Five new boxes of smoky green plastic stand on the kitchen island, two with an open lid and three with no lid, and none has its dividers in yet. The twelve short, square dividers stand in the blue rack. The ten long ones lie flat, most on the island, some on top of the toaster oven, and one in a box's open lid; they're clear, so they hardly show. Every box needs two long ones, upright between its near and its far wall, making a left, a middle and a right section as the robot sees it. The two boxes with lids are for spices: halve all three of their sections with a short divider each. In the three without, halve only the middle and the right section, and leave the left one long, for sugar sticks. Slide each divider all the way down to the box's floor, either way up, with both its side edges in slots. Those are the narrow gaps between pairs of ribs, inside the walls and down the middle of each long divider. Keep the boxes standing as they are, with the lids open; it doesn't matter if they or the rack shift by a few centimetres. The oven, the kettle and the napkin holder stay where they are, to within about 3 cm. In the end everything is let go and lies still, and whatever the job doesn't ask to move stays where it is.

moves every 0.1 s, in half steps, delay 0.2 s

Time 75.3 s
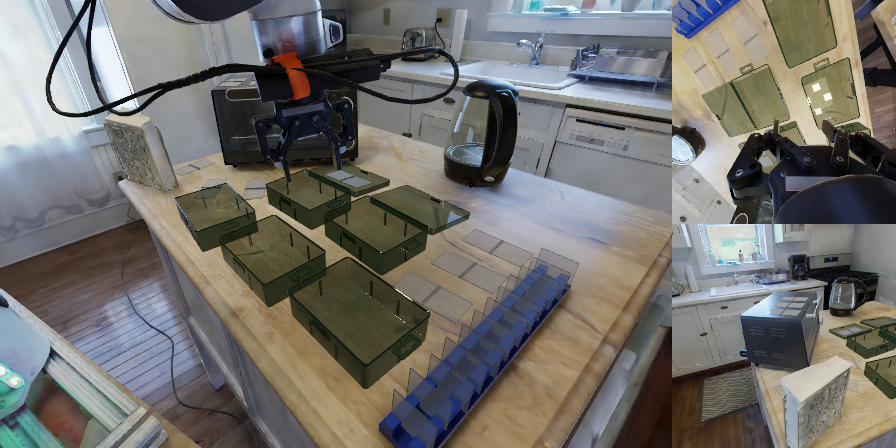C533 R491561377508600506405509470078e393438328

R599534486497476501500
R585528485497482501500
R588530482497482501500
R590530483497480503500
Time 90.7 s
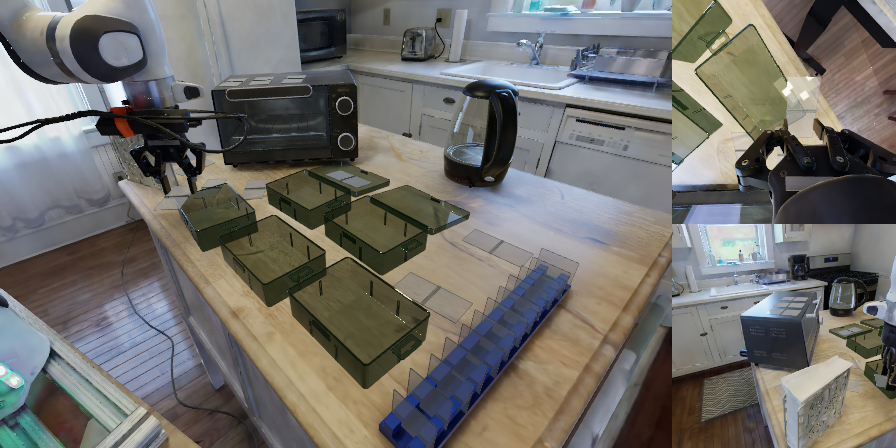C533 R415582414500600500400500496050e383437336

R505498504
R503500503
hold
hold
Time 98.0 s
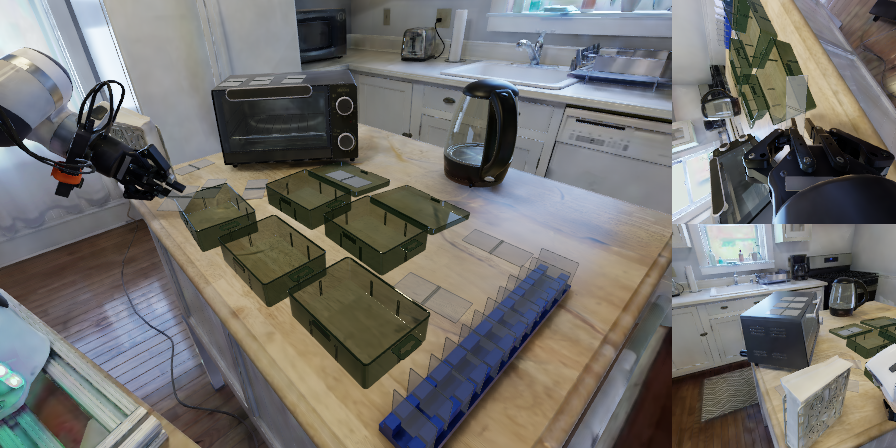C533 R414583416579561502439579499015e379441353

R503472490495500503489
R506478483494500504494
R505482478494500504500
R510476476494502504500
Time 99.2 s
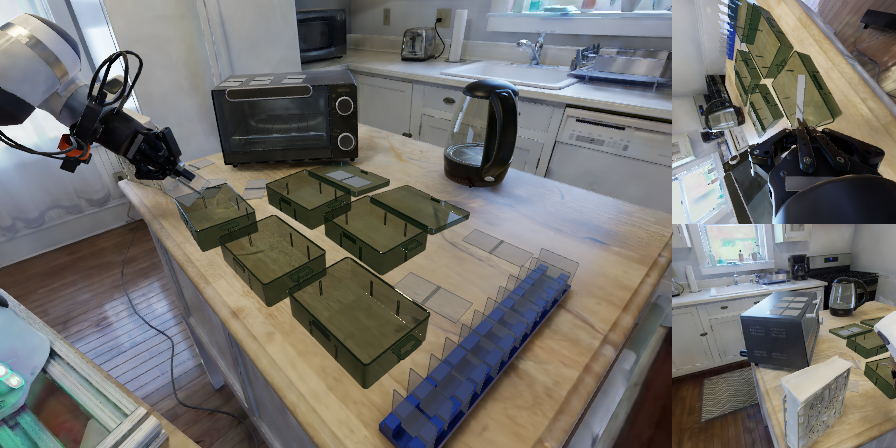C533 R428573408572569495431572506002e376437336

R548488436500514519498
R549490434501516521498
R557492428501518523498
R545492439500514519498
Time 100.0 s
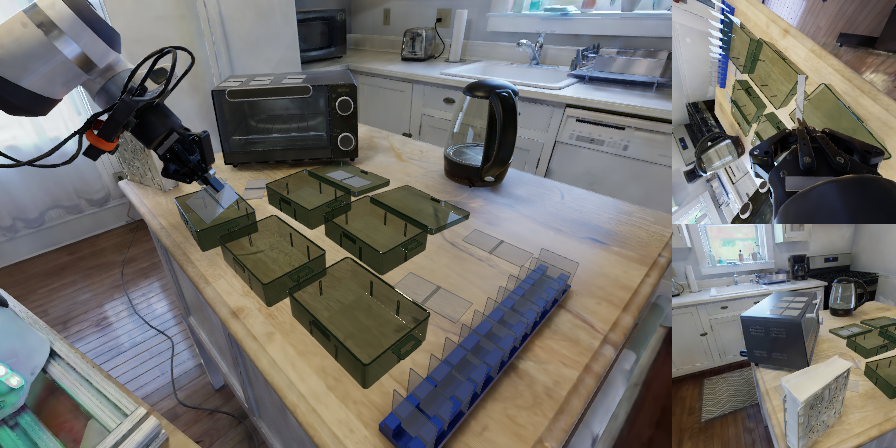C533 R445572392559579485423561519002e376436325

R544494443504514520498
R544496443506514521498
R552496437507516523498
R544496449507512519498
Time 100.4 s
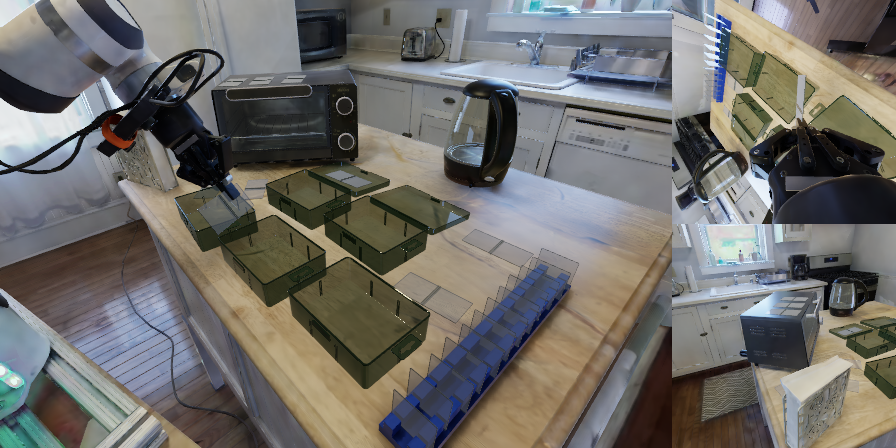C533 R455571382549585482420552529002e377436322

R548494450507514519498
R551494451508514520498
R561494446510516522498
R551496458507512517498
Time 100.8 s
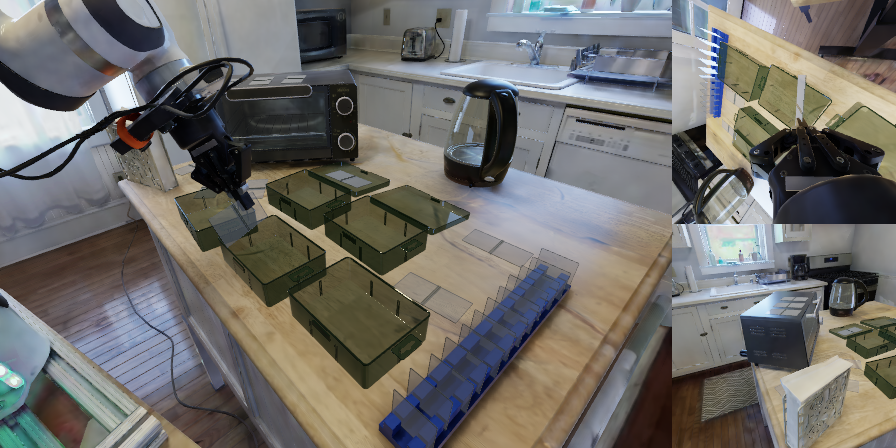C533 R462571374541589481419545536002e379436320

R555498455507514517498
R556504455508514520498
R565506449510516522498
R557506460507512519498
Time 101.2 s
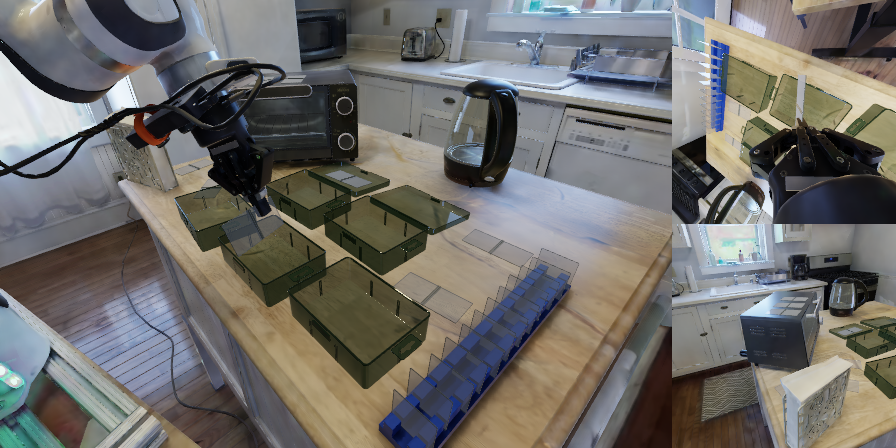C533 R470569366533593482419537545002e381436318

R562508457507512517498
R565508456508514520498
R571508449510516520498
R560508456507512517498
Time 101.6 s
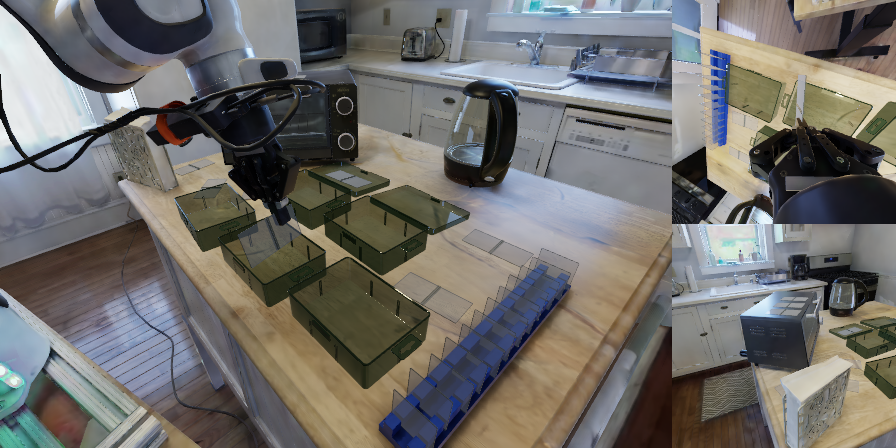C533 R478569359524596484420528554002e384436319

R563508455507512517498
R563508453509514518498
R570508445510516520498
R559506454505512516498
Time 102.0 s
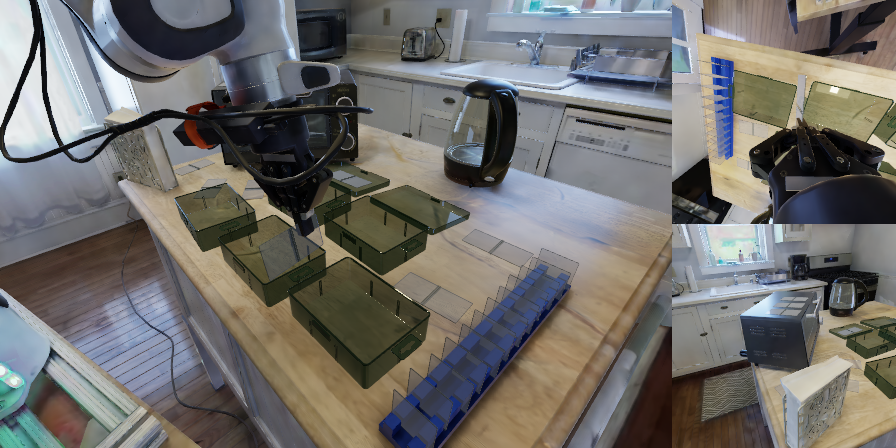C533 R488569352516598489424519562002e390437322

R560508452507512519498
R561510454508514520498
R564510451510514520498
R558508456507510517498
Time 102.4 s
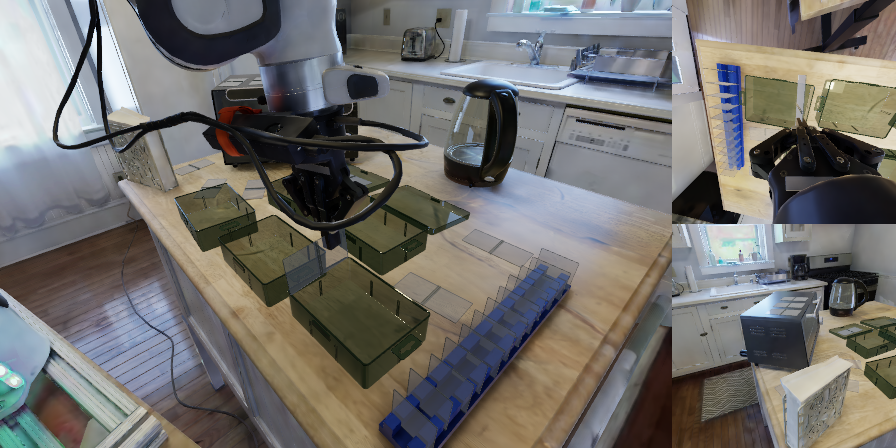C533 R496569344509599494429511569002e396438326

R551512464505508516498
R541514476506506514498
R535514482506506513498
R530512485506504513498
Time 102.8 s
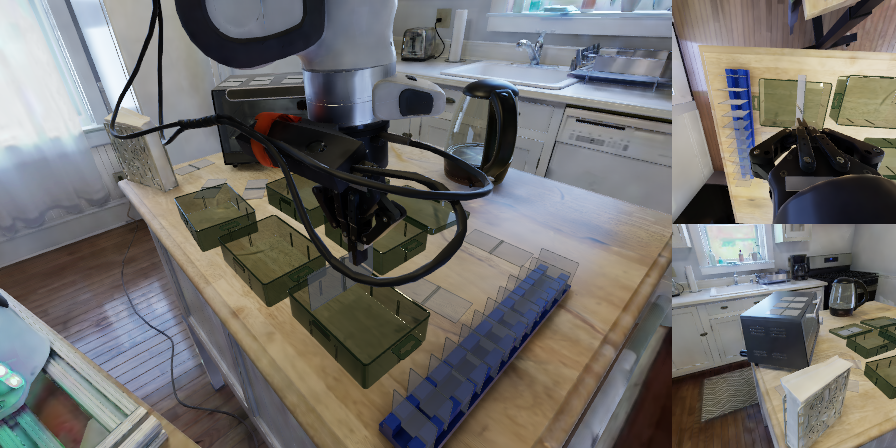C533 R504570336503600497433504574002e403440330

R525510489505504510498
R521508492505502510498
R516506495505502510498
R516506497506500508498
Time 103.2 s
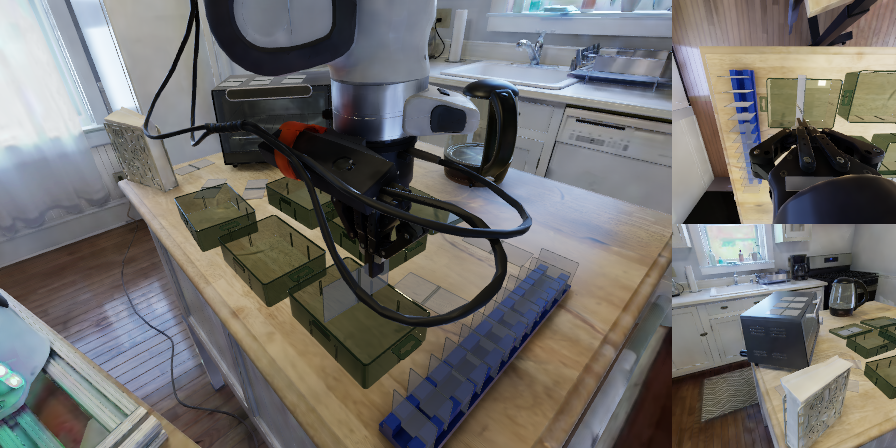C533 R508572333500600499436501577002e408442332

R516504497506500508498
R513504500506500508498
R510502503506500508498
R506502508504498508498
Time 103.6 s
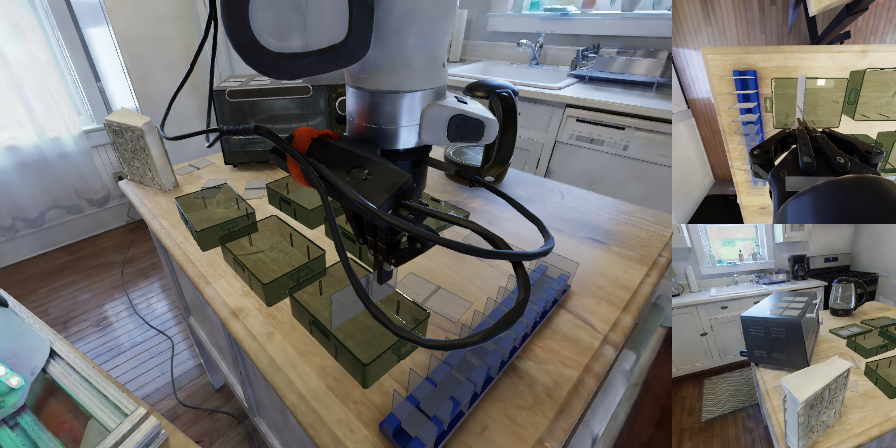C533 R510573331499600500437499578002e411444333

R503500511504498506498
R500500513504498506498
R500500513504498506498
R500500513504498506498
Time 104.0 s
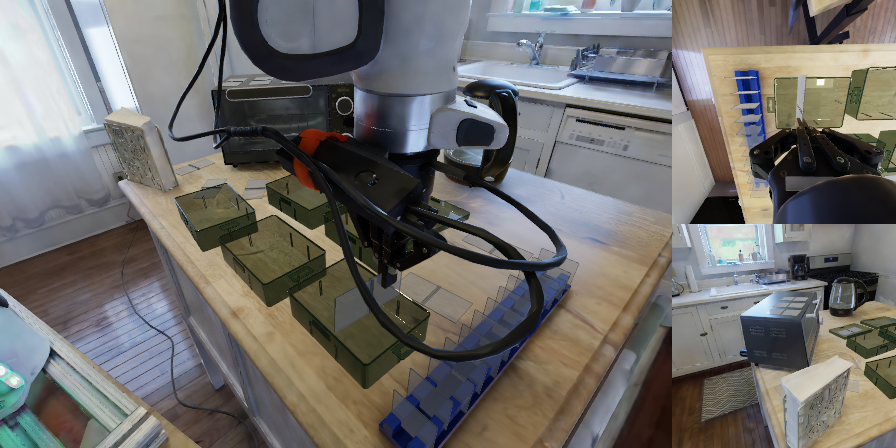C533 R511573330498600500438499578002e412444334

R501500511
R502500507
hold
hold
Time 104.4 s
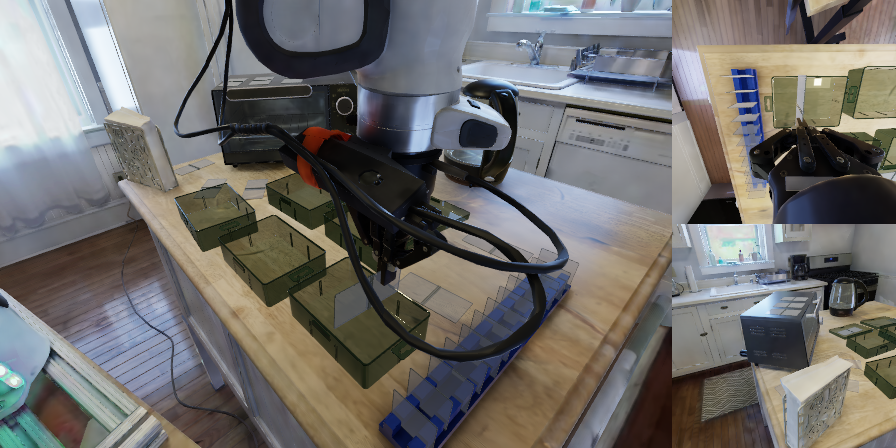C533 R511573332496600502437496578002e413445334

hold
hold
hold
hold
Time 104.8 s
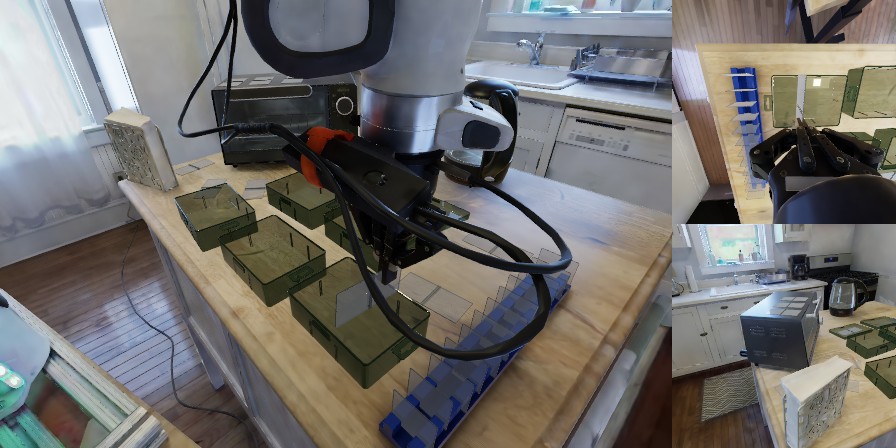C533 R511573332496600502437496577002e413445334

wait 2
R498498499501500496498
R498498499504500495498
R495498503507500490498
R494496504511498487498
R492496504508498488498
R489494501506498489498
R489494501504500493498
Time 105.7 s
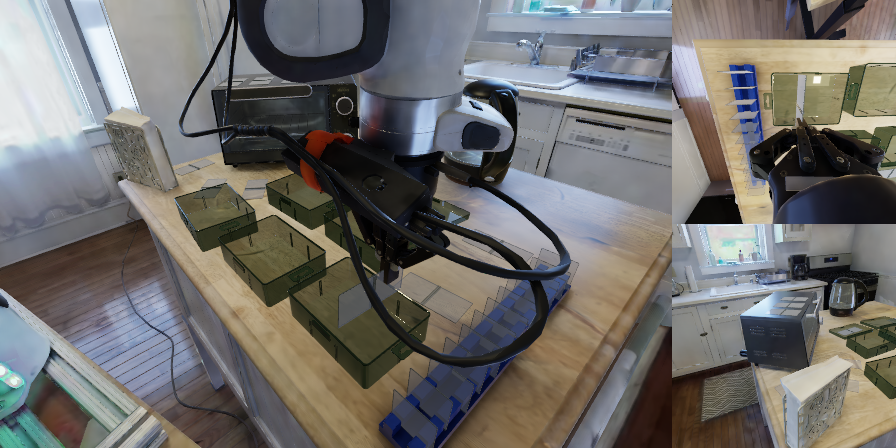C533 R512573332498600505437495577002e413445334

R491494501504500493498
R491494501504500495498
R492496499502500494498
R492496499
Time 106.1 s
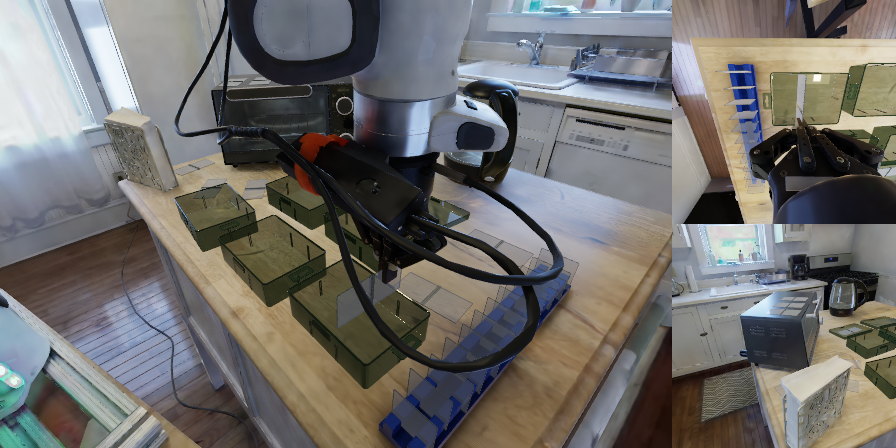C533 R512573332500600506437496577002e411444333

R494496500
R496496501
hold
hold
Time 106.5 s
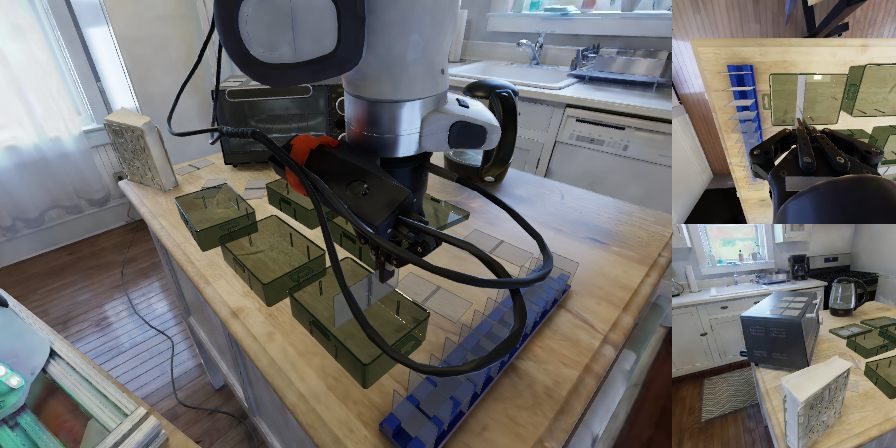C533 R510572332502600507437496577002e410443332

hold
R503504499
R503504497
R503504497
R504504495
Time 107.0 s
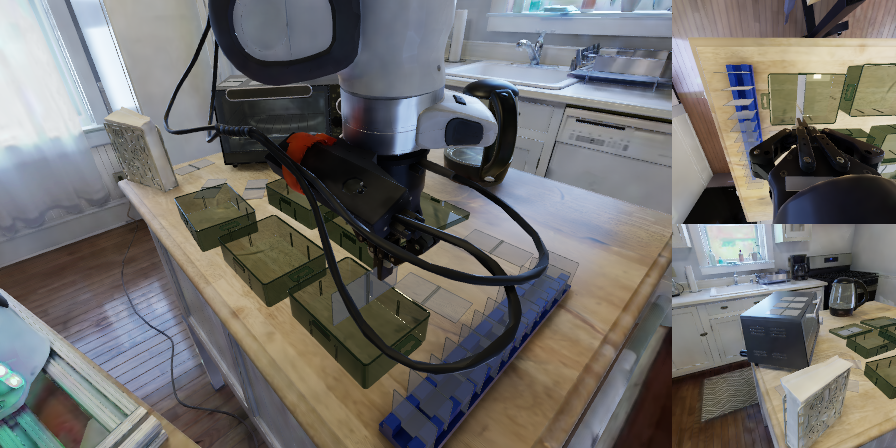C533 R510572333502600507437496577002e409443332

R503502497
R503502497
R503502499
R504502499
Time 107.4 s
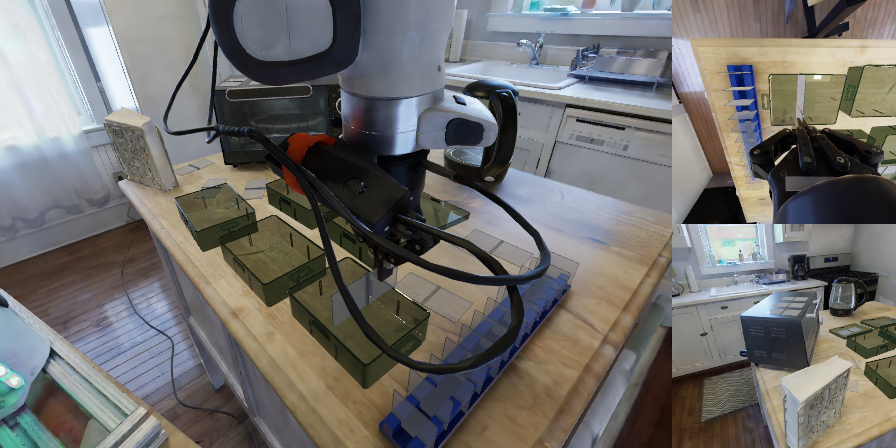C533 R510572332502600507436496577002e410443332

R504502499
R504506499
R506510502
R506508502
R506506502
R506502502
R506500502
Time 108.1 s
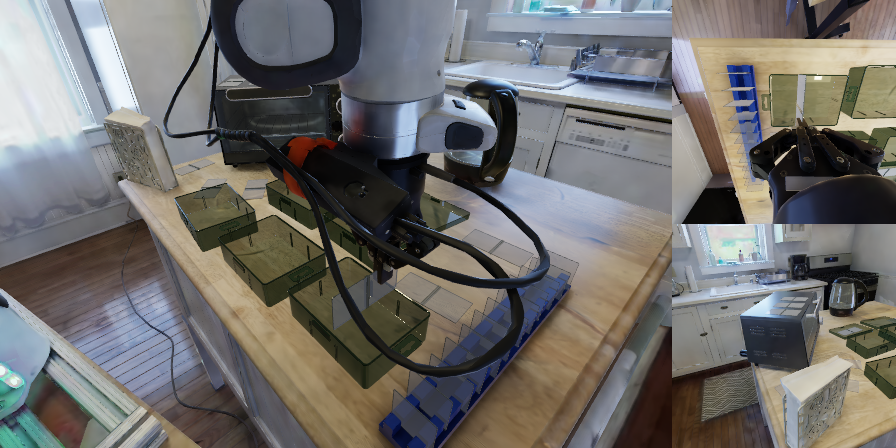C533 R510573332502600506436497577002e410443332

R506498502
R506498502
R503500503
hold
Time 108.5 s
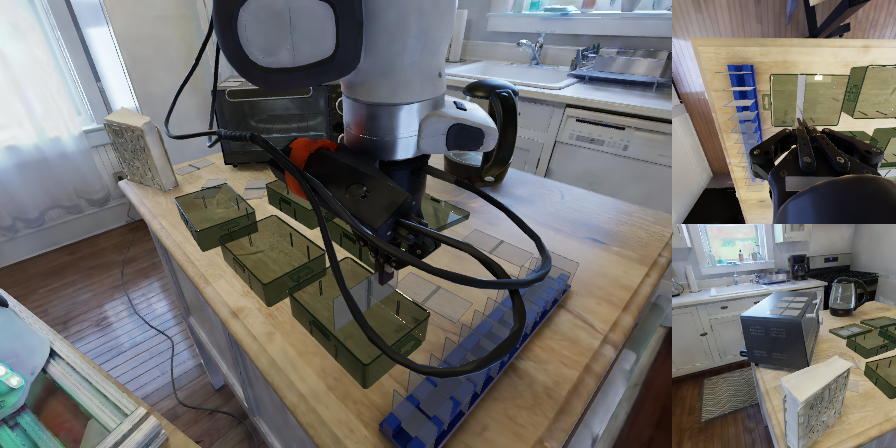C533 R511573332502600506436497577002e410443332

hold
hold
hold
R497502501
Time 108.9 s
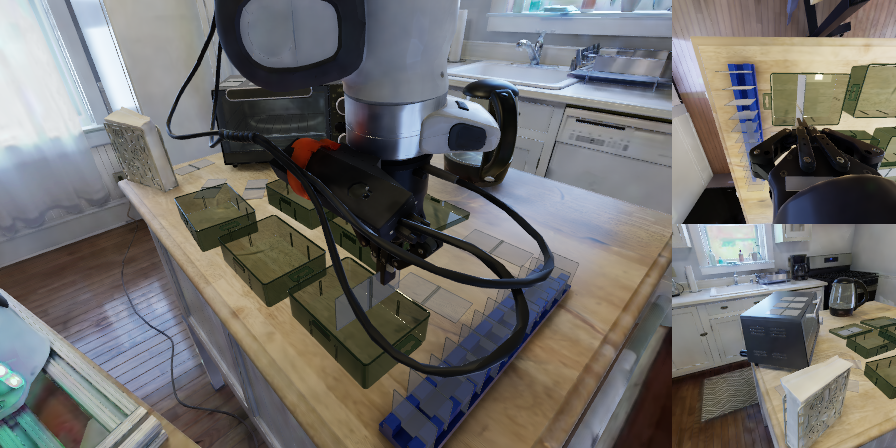C533 R511574332502600506436497577002e411443333

R497504501
R497504501
hold
hold
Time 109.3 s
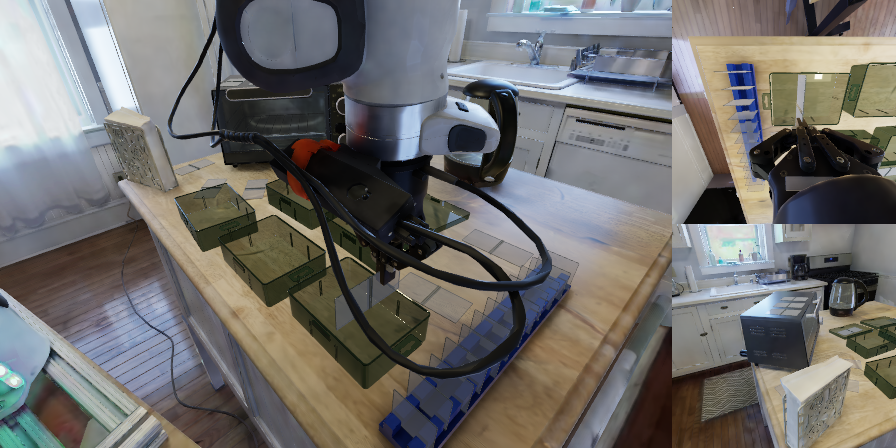C533 R511574333502600506437496577002e411444333

hold
R500504500
R500506500
R500508500
R501508498
R501510498
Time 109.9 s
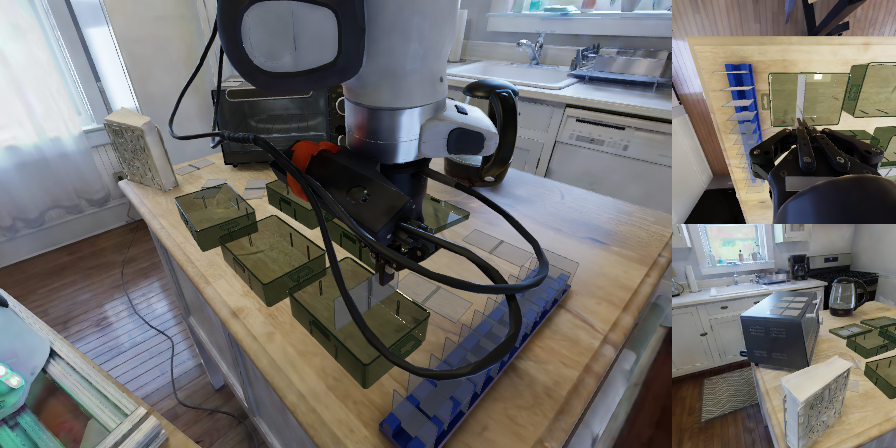C533 R511575333501600506437496578002e411444333

R503510499
R503512499
R503512497
R503514497
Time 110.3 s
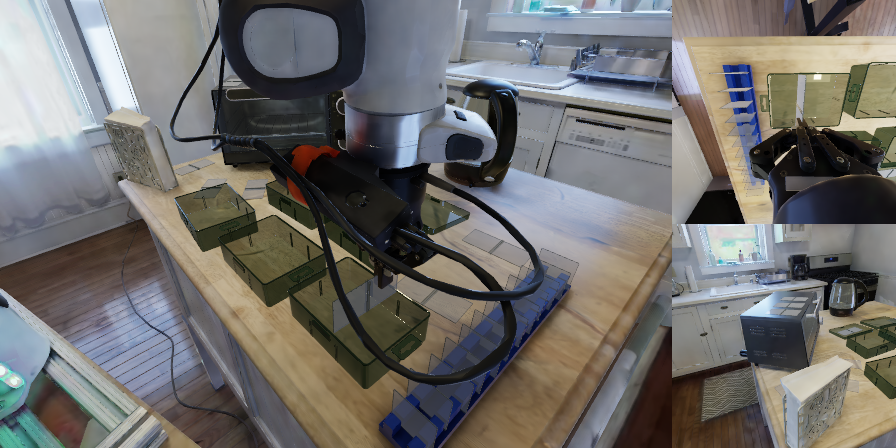C533 R511576333501600506438496578002e412444334

R501514496
R501510496
R501506496
R501502496501494496498
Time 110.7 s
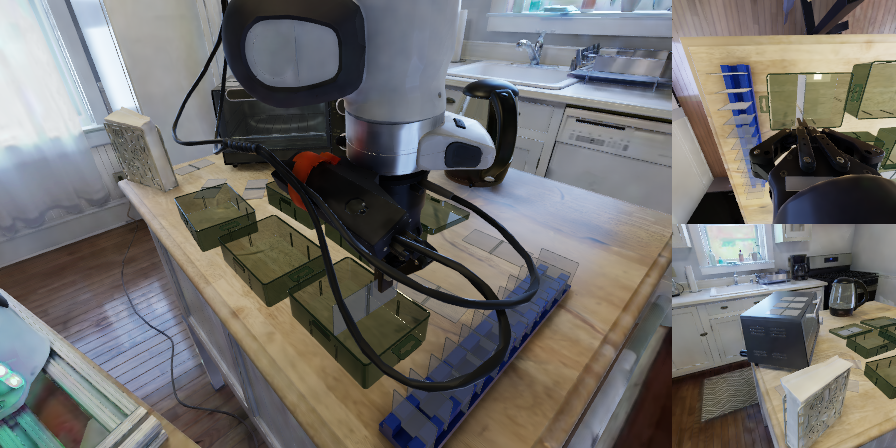C533 R511578333501600506438496579002e413445334

R501502498501494496498
hold
R496502499
R496502501
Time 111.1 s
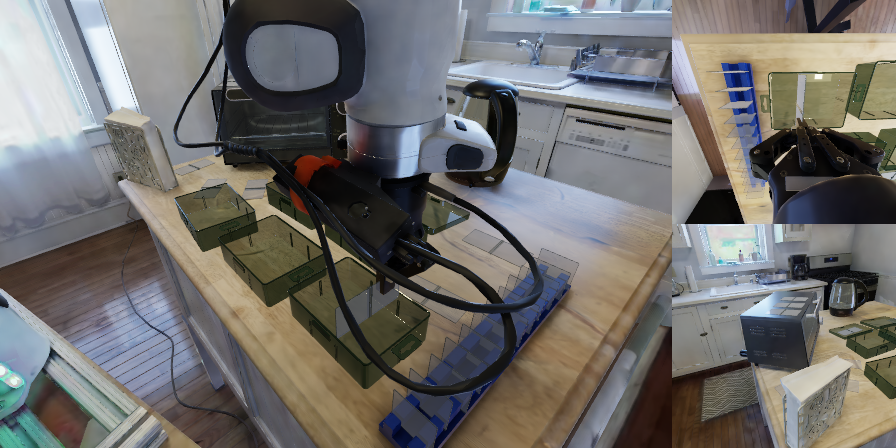C533 R511578332502600506437496577002e413445334

R496500501
hold
hold
hold
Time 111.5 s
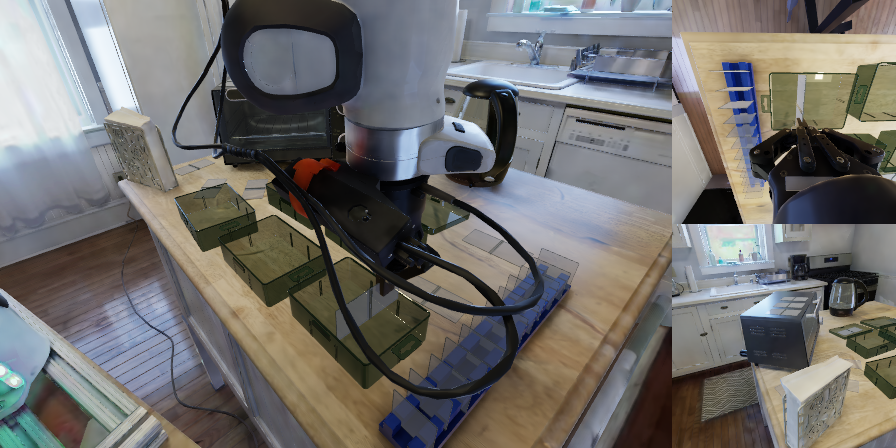C533 R511578332502600506436497577002e413445334

hold
hold
R497500501
R499502502
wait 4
R500504500
R500506500
R500506500
R501506498
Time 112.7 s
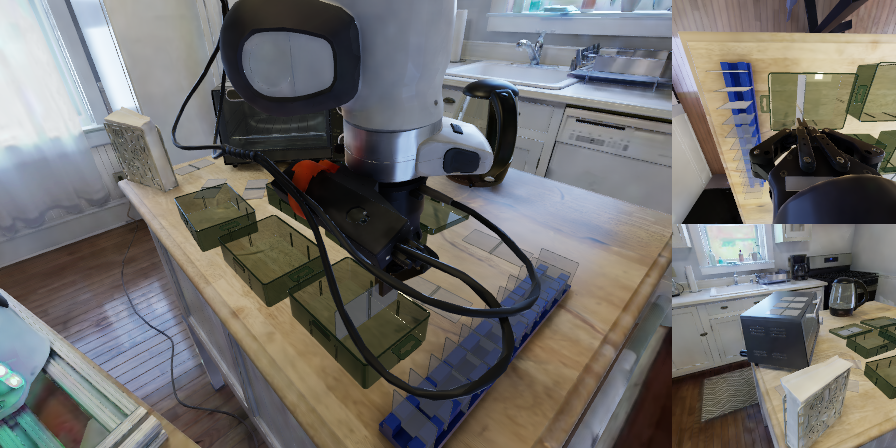C533 R511579333502600507436496577002e413445334

R501504498
R501504498
hold
hold
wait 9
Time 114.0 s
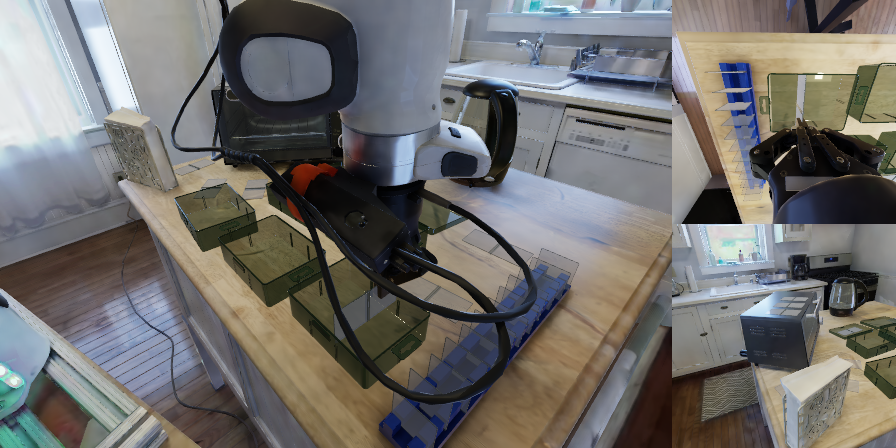C533 R510579333502600507436496577002e414445334

hold
R502500501
R502502501
R502502501
R503502499
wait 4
R502502501
R502504501
R502504501
R502502501
hold
hold
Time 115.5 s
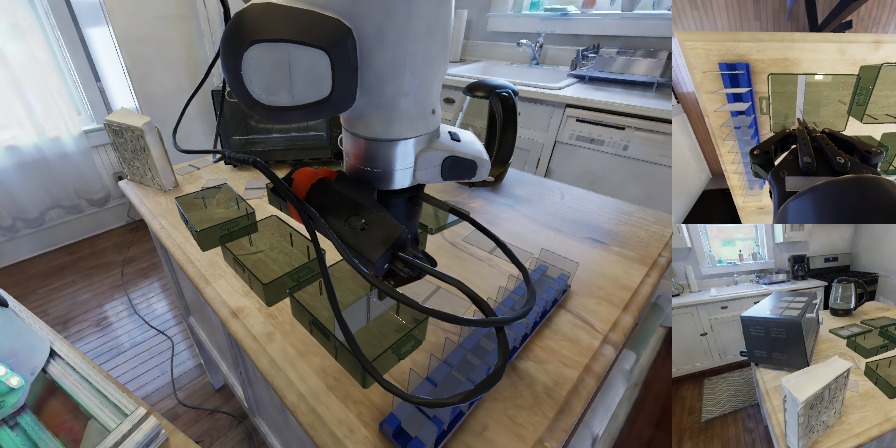C533 R511580332502600507436496577002e414445335

hold
R502502501
hold
R500504500
R500506500
R500506500
R500506500
R500506500
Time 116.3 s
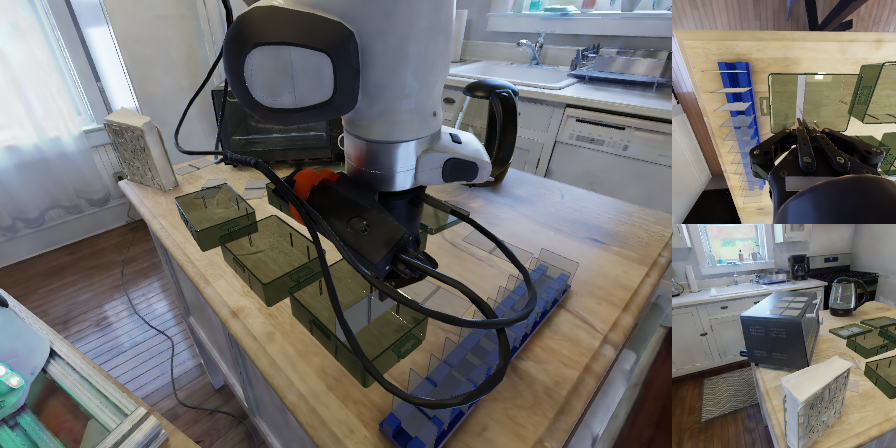C533 R511581333502600507436496577002e415446335

R500506500
R500504500
hold
hold
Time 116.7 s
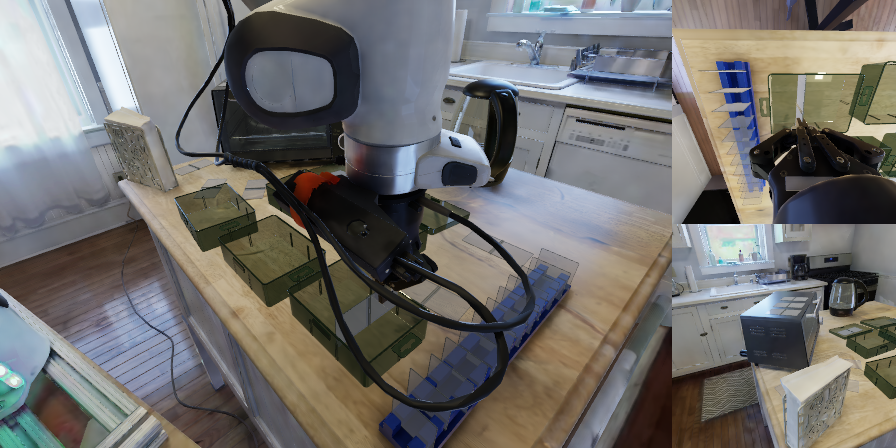C533 R511582333502600507436496577002e415446335

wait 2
R501504498
R500508500
R500514500
R498518499
R498520499
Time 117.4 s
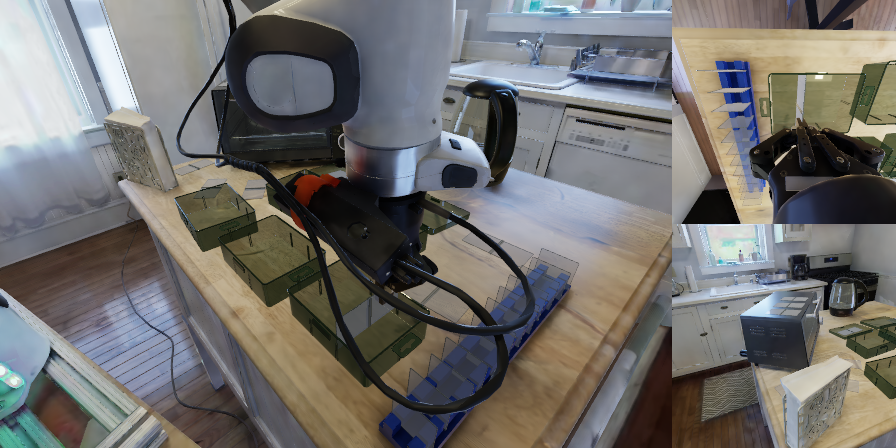C533 R511582333502600507436496577002e416446336

R499520497
R499518497
R499516497
R500512500
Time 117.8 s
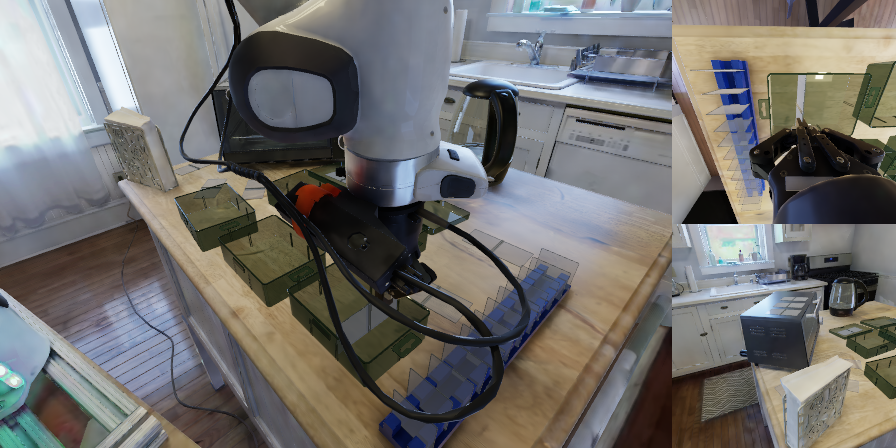C533 R511585333502600507436496577002e417447336

R500508500
R500504500500502500520
R500502500500502500520
R500500500500500500517
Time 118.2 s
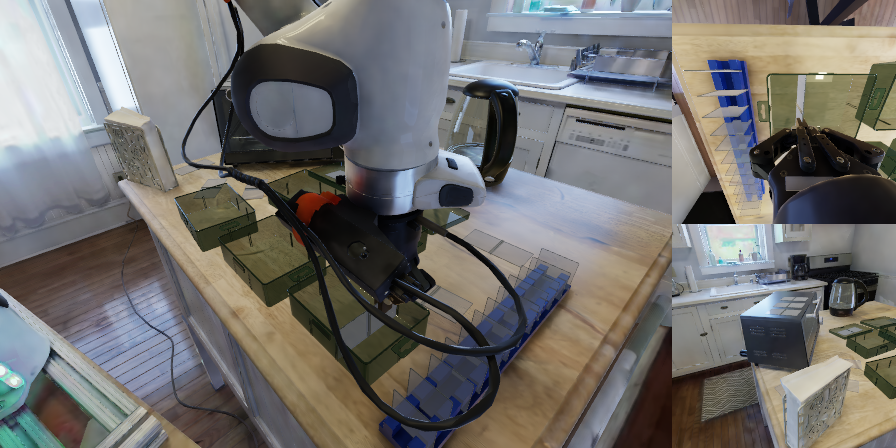C533 R511587333502600507436496577004e418448337

R500500500500500500508
hold
hold
hold
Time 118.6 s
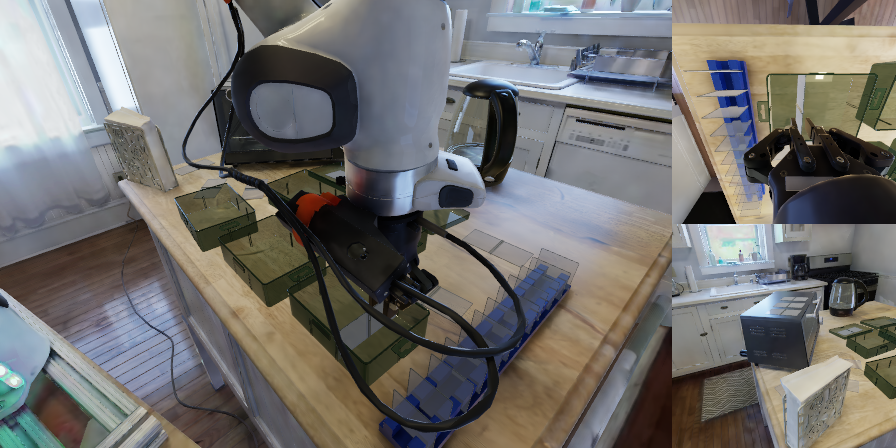C533 R511587333502600507436496577022e418448337

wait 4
R500488500
R500474500
R497444501
R492414504499498502500
R485422501
R480438502
R477464499
